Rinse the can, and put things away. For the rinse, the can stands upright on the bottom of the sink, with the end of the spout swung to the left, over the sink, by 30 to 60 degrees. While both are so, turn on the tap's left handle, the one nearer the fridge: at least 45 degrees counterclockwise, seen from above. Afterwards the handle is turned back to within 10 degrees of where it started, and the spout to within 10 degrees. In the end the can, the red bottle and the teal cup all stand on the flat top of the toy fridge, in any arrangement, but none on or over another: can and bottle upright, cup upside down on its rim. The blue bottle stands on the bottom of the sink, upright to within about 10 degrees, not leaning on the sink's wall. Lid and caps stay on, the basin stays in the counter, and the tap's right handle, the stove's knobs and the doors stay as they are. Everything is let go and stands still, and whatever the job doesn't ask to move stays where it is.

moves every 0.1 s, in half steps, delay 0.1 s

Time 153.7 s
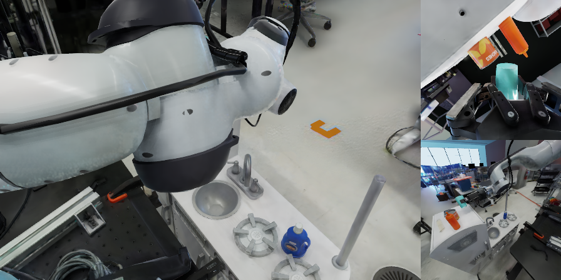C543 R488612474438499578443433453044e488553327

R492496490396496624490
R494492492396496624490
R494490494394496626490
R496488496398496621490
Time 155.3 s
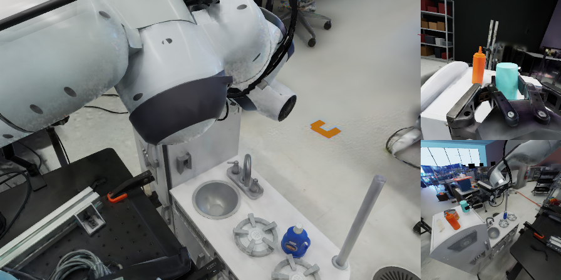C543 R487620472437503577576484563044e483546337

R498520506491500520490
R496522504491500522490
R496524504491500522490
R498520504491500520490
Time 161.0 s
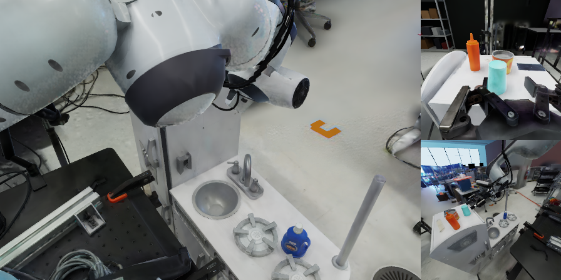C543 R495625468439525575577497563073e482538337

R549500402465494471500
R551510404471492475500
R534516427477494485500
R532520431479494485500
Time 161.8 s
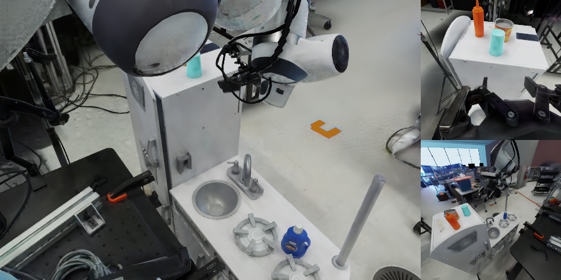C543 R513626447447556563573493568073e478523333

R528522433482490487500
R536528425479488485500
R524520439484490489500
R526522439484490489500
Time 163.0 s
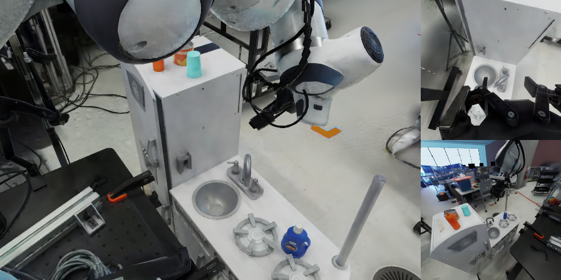C543 R532639420459581543565493576073e478521332

R536542445485490482500
R542550435483488481500
R530540451487490484500
R528548449487488484500
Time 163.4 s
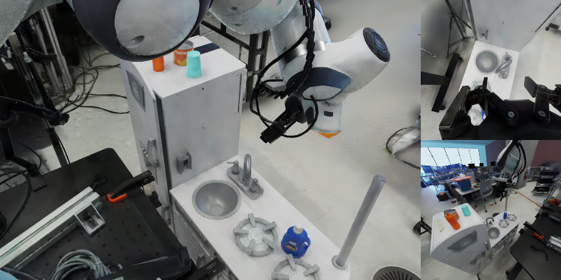C543 R539644412465587535562493578073e478521333

R530556447487488482500
R536566437483486481500
R524556449488488486500
R522562449486488486500
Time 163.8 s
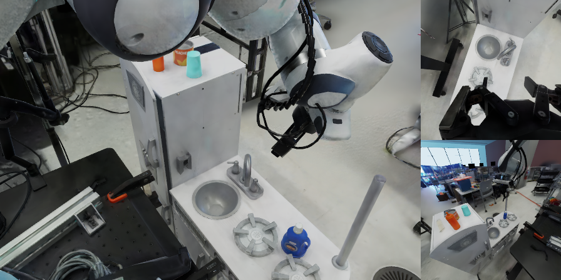C543 R545649404472592528558493581073e478522334

R526568449485488482500
R532578443483488481500
R521566455487490484500
R517574457485488484500
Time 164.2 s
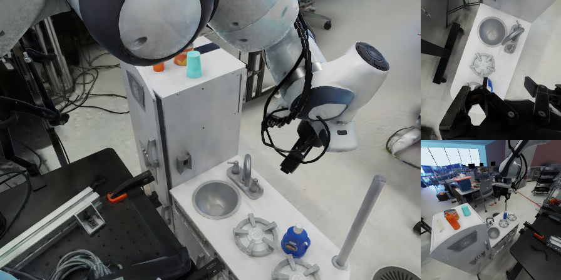C543 R550657397480596521555493583073e478525335

R517578455483488483500
R520588451481486481500
R513572460484488487500
R511580462484490487500
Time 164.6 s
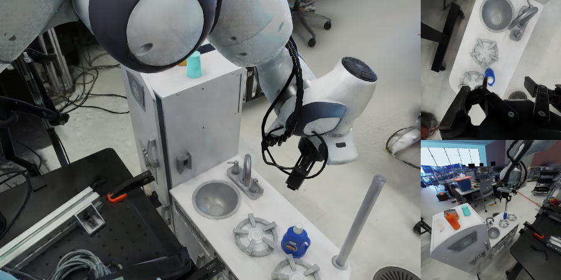C543 R554666391489598513552494586073e479530338

R515586463483490485500
R519590463481490483500
R513580470483492485500
R513576478486492486500
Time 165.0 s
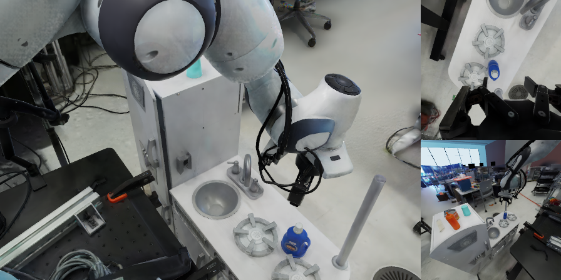C543 R556676387497600506547496588073e478535342

R511566484488494488500
R514560486488496490500
R512556486490496490500
R512550486490496492500
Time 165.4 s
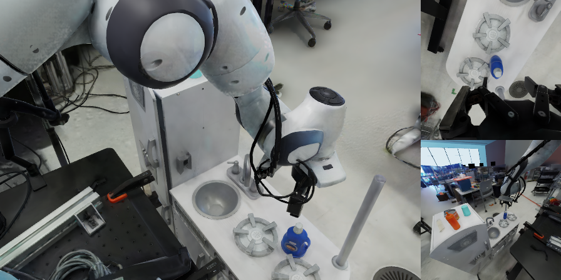C543 R558683385503600501545498589073e478540345

R508544486492496494500
R508540488492498494500
R508538488492498494500
R508536488492498496500
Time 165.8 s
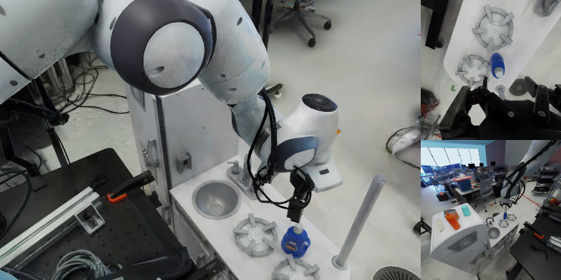C543 R558688384506600499543498590073e477544347

R506536488492498496500
R506532490492498496500
R504526490494498498500
R502522492
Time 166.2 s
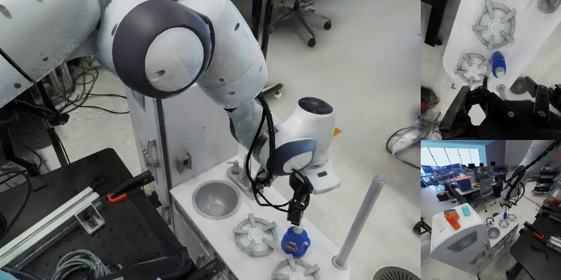C543 R559690383508600497543499590073e477546348

R502518492
R502516490
R502518490
R500516490
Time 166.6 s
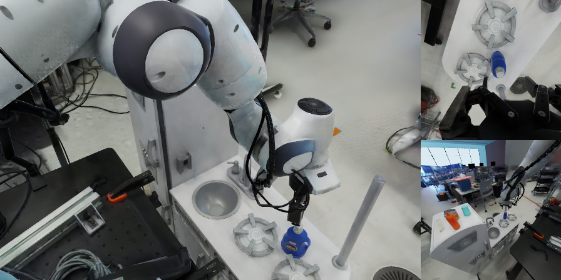C543 R559691383508600497542499591073e477547348

R500512494
R500506498
hold
hold
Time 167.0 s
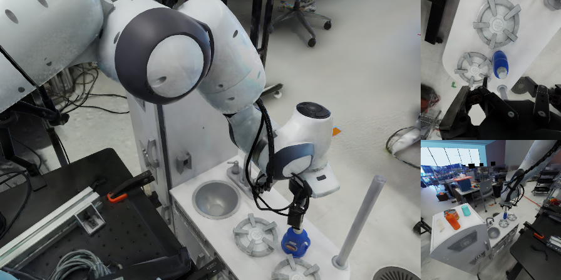C543 R560693382508600496542500591073e476549348

R498496498
R496498498
R496498498
R494498498
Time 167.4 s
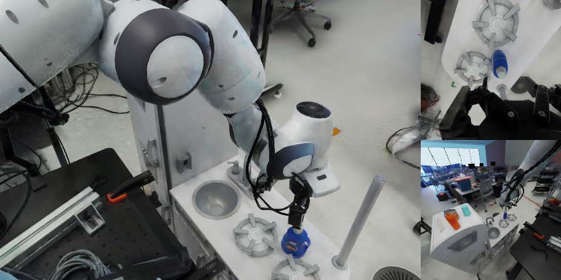C543 R560693382509600496542500591073e476550348

R496498498
R498498498
R498496500
hold
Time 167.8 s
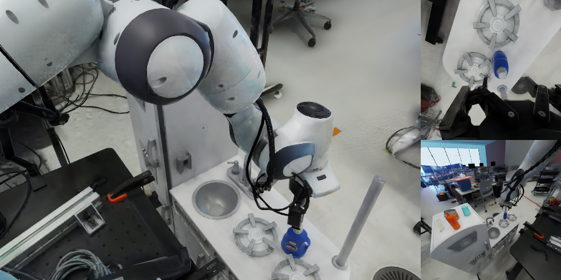C543 R559693382508600495542501591073e476550348

hold
hold
hold
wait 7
R500522496500500500489
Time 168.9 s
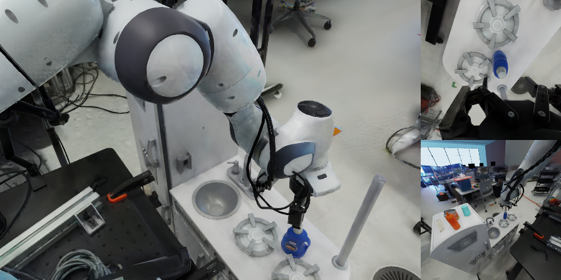C543 R560692382508600495542501591073e476549348

R502538496500502500489
R504550496500502500492
R506548498
R512548500
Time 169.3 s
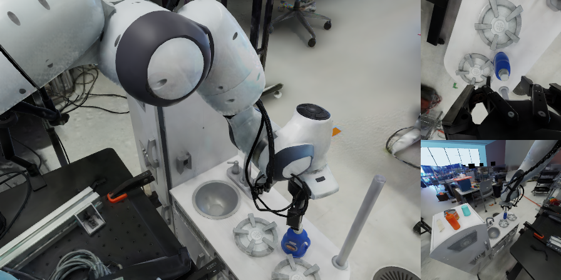C543 R558695381507600495543502590062e477551348

R518544501
R520542503
R520540503
R518540503
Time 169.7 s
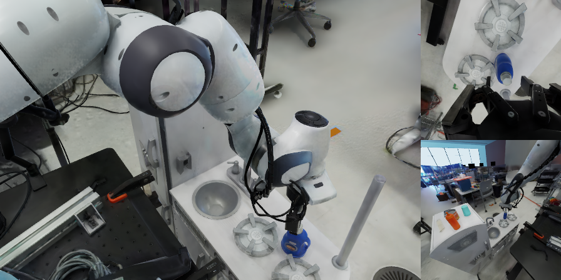C543 R558699381507600494543502590062e477555348

R516538503
R516538503
R516534503
R516528503
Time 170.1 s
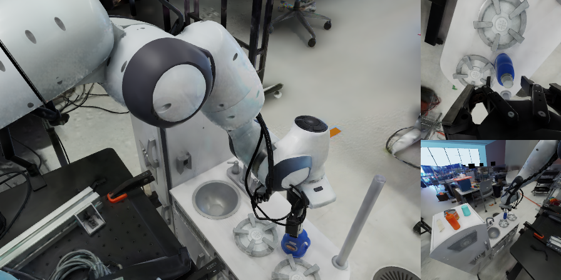C543 R559702381507600494543502590062e477558348

R514522504
R514518504
R512516504
R510516504
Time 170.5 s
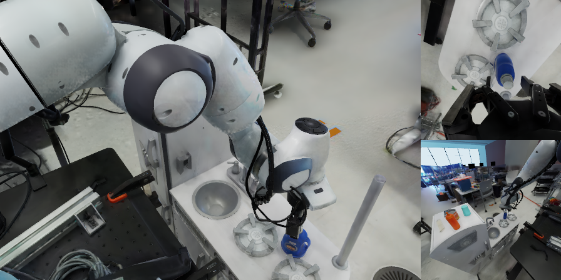C543 R559703381507600494543502590062e477560348

R508516504
R506514502
R504508504
R502502504
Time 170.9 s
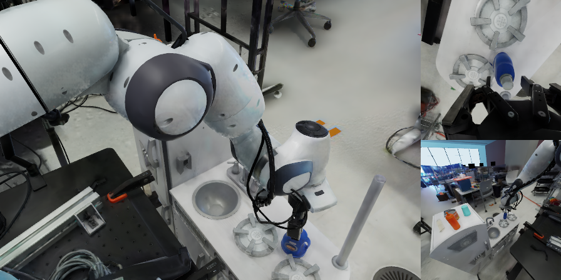C543 R560705381508600495543502590062e477562347

hold
R500496502
R498496500
R496498498
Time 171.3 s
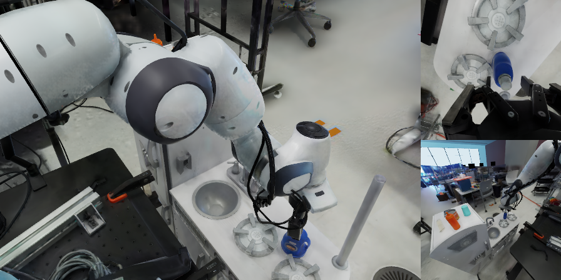C543 R561706382508600495543501590062e477563347

R496498498
R496498498
R496498498
R496498498
R498498498
R498498498
R498498498
R498498498
R498498498
R498498498
R498498498
R496498498
R496498498500500500460
R498496500500500500460
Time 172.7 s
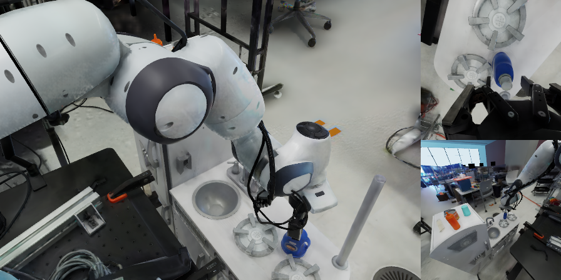C543 R561706381508600495543501590060e477563347

R498496500500500500460
R500496502500500498460
R500496500500500500461
R500498500500500500472
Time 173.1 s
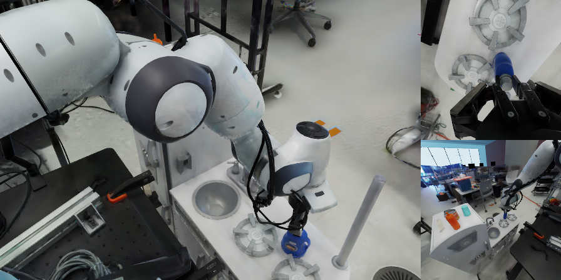C543 R561705381508600495543501590027e477563347

R500500500500500500474
R500502500500500500475
R502500500500500498475
R502500500500500498475
